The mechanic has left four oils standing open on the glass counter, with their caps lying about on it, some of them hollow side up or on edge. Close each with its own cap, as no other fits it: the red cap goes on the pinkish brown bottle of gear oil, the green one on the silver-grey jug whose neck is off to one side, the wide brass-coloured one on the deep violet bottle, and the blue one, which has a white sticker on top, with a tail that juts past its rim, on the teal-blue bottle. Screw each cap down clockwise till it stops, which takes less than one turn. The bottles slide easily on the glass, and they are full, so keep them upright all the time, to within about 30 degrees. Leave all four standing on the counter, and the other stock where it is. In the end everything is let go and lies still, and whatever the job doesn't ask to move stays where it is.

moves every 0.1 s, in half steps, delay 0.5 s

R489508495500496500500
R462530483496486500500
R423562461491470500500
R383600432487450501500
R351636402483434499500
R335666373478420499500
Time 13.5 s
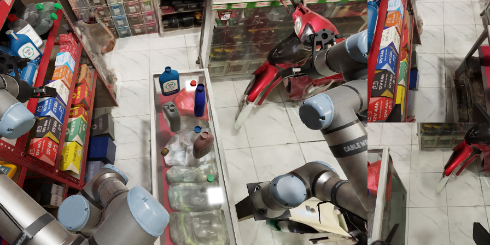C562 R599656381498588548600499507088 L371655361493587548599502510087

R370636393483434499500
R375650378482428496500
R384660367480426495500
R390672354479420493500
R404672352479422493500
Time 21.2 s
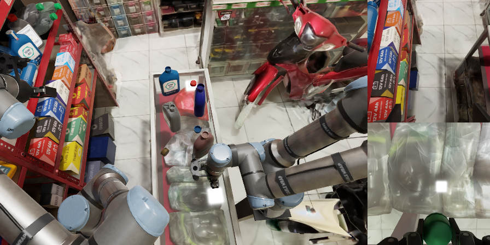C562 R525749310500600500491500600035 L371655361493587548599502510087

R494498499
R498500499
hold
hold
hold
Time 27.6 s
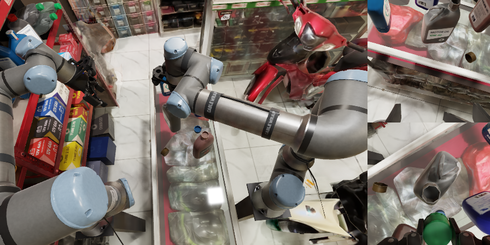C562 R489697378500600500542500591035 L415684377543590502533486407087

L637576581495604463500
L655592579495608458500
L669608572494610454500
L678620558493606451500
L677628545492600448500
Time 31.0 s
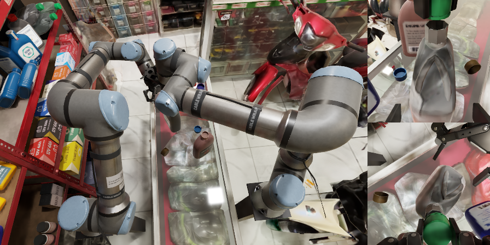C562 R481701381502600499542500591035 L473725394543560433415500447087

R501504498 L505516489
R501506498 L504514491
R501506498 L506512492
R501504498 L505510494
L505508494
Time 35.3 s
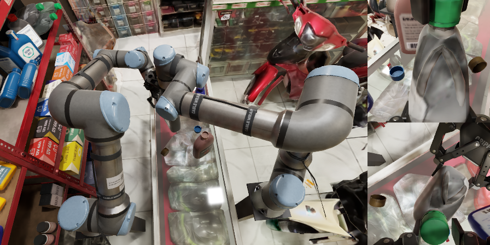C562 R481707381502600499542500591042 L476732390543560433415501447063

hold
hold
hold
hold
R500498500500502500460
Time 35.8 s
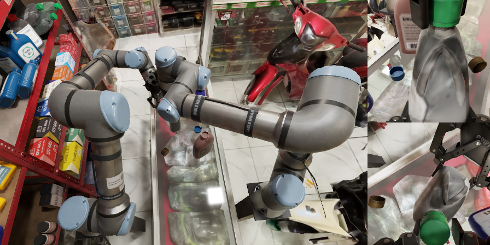C562 R481709380500600500542500591042 L476732390543560433415501447063

R496498498500502500460
R495498498500500500460
R493498497
R494498499500500500466
R494498499500500500466
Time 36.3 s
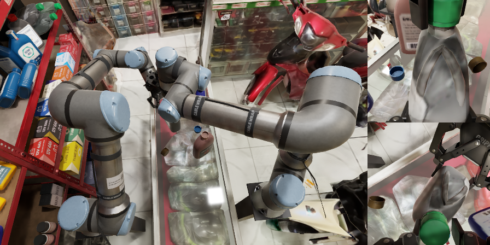C562 R481709381500600500542500591042 L476732390543560433415501447063

R494498499500500500466
R494498499500540500490
R494498499500580500490
R494500499500618500490
R494500499500642500490
R496500500500614500490
R496500500500580500490
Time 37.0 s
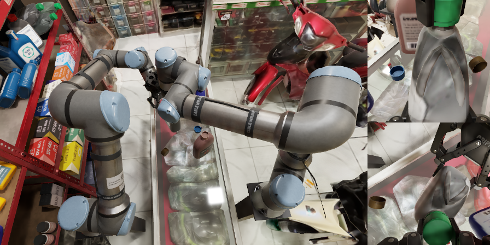C562 R481708380500600500543500590034 L476732390543560433415501447063

R496500500500548500514
R497500501499526502507
R497500501499514502507
R497500501499508502507
R498500499500504500506
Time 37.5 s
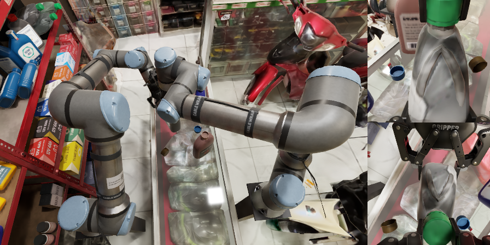C562 R480708380500600500583500556034 L476732390543560433415501447063

hold
hold
hold
hold
hold
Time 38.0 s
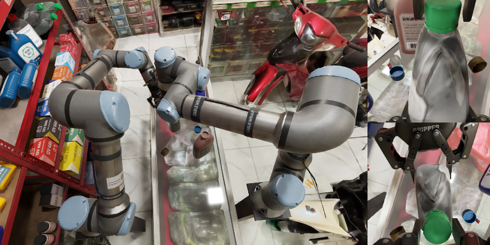C562 R480708380500600500591500541042 L476732390543560433415501447063

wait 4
R499500502499500502460
R499500502499500502460
R499498502499500502460
hold
R501498503500548500466
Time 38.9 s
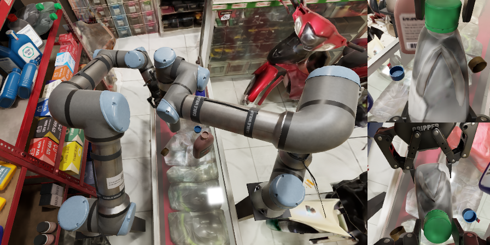C562 R480708380501600500591499541041 L476732390543560432415501447063

R501498503500596500466
R501498503500640500466
R501498503500668500490
R501500503500682500490
R499498502500690500490
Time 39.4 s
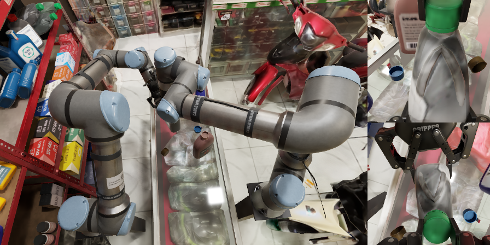C562 R480708380500600500591500541035 L475732390543560432415500447063

R501498503500696500490
R501498503501704498490
R501498503501676498490
R500498500501646498465
R500500500500606500465
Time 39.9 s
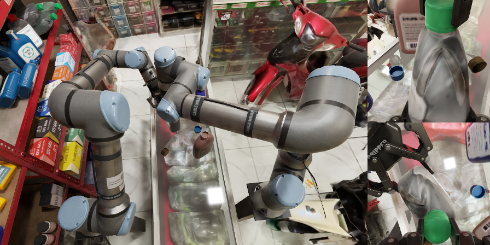C562 R480708380500600500597500476035 L475732390543560432415500447063

R498500499500566500466
R498500499500536500490
R498500499500518500490
R498500499500508500490
hold
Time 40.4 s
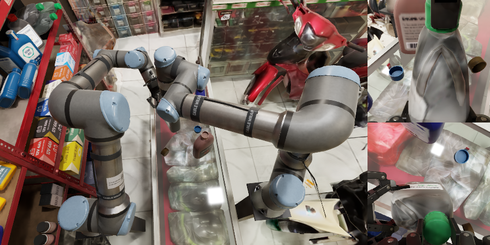C562 R480708380500600500545500411035 L475732390543560432415500447063

hold
hold
R498500499500502500529 L503500499500500500524
R498498499500500500529 L503500499500500500524
R498498499500500500529 L503500499500500500524
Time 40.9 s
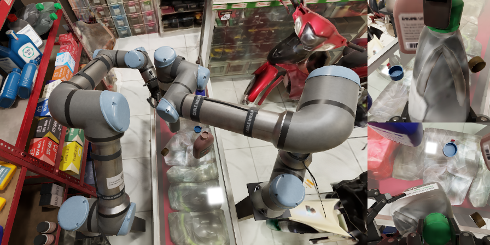C562 R480708380500600500525500403035 L475732390543560432415500447063

R498498499500500500529 L502500501500500500524
R500490500500500500540 L499488506500500500524
R500482500500500500533 L495478511500500500508
R500476500500500500525 L493468516
R500468500500500500525 L489462519
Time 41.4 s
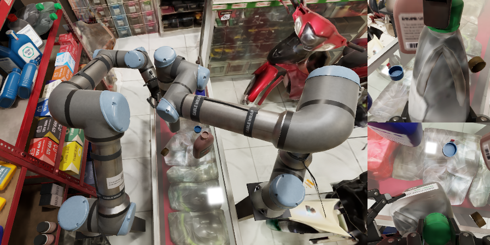C562 R480708380500600500525500403037 L475732390543560432415500447063

R500466500500500500513 L486460522
R501464498 L486458522
R503464499 L486458522
R503462499 L485458524
R503462499 L485456524
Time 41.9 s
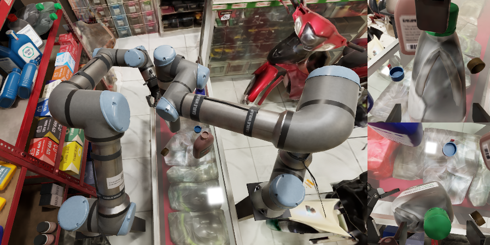C562 R480707380500600500525500403075 L475731391542560432415500447087

R501462498 L486458522
R500472500 L490468517
R500480500 L492478512
R500488500 L494488508
R503492499 L498492505
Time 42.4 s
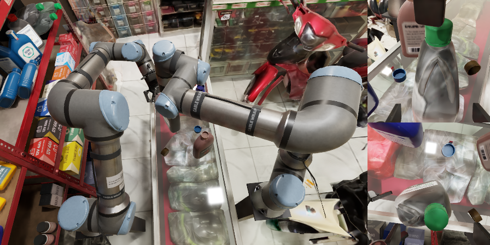C562 R480701380500600500525500403088 L473724394542560432415500447087

R503494499 L498496504
R503496499
hold
hold
hold
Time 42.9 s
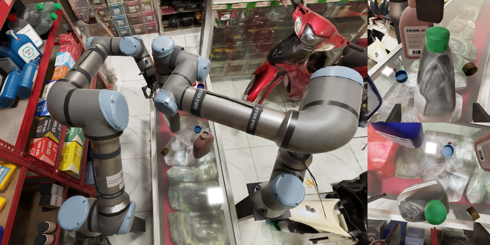C562 R480698380500600500525500403088 L472720396542560432415500447087

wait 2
R509512504502500501500
R534536511508502501500
R570566520515504500500
R605592525522506501500
R620602525523506502500
R611590521522506501500
R582564513514504502500
